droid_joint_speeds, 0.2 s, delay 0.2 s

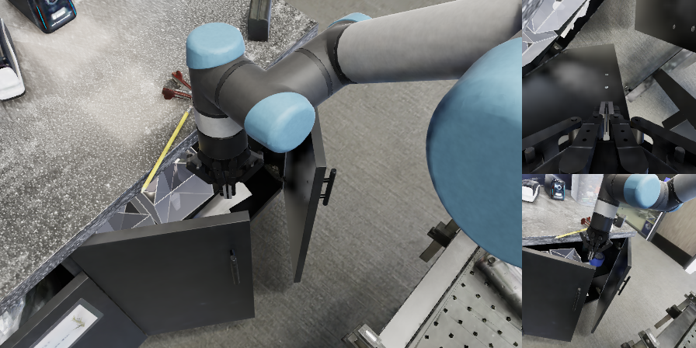R joints -187 -49 96 -126 -82 37, 616 94 356, -17 17 -97, -71 -71 0, 1. Camera 309 348 1154, 31 -35 -88, -74 -67 0

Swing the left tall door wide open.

[0.11, -0.15, 0.31, -0.25, 0.03, 0.30, 1.00]
